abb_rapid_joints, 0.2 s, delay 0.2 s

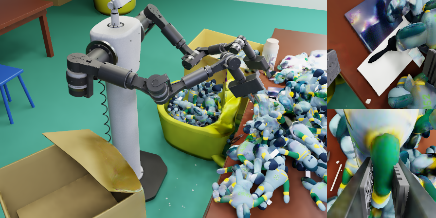R joints -7 87 37 -49 49 76 -53, 781 -101 881, 55 20 -81, 83 -8 55, 15. L joints -140 -97 118 -71 10 95 -82, 786 346 795, 54 24 -81, 74 -58 33, 80. Camera 824 -1538 1767, -28 78 -56, 94 34 0
T_ROB_R: MoveAbsJ [-7.4,86.9,36.9,-48.7,48.6,76.1,-52.6], vmax, fine, tool0;
T_ROB_R: g_MoveTo 14.8;
T_ROB_L: MoveAbsJ [-139.9,-97.1,118.0,-71.0,10.4,95.2,-81.6], vmax, fine, tool0;
T_ROB_L: g_MoveTo 79.9;

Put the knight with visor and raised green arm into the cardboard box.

T_ROB_R: MoveAbsJ [-6.4,87.3,37.0,-49.5,48.9,77.3,-52.0], vmax, fine, tool0;
T_ROB_R: g_MoveTo 0.0;
T_ROB_L: g_MoveTo 80.0;
